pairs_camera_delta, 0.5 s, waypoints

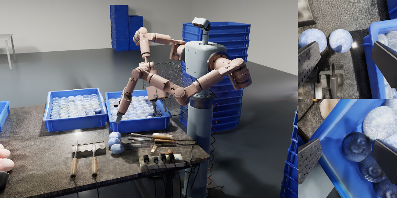R 80 83 1929, 17 98 -6, -82 18 54, 73. L -191 116 1723, -36 81 47, -2 -51 86, 73. Camera 864, 0 -94 -34

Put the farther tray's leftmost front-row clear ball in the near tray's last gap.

R: position x=-28 y=-43 z=+4 rotation rx=+0.0 ry=+0.6 rz=+0.4 grip=-1 | L: position x=+1 y=+3 z=+1 rotation rx=-0.2 ry=-0.2 rz=-0.3 grip=+1
